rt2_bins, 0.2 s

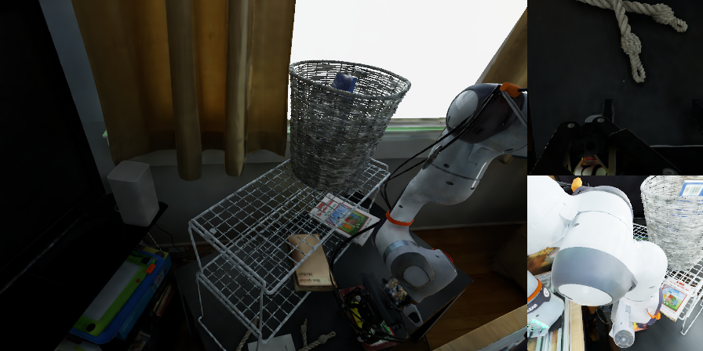R 292 50 16, 7 67 -74, 99 -10 0, 74. Camera 26 450 871, 73 -30 -61, -34 -94 5

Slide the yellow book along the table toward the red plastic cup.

0 127 120 128 128 128 128 39
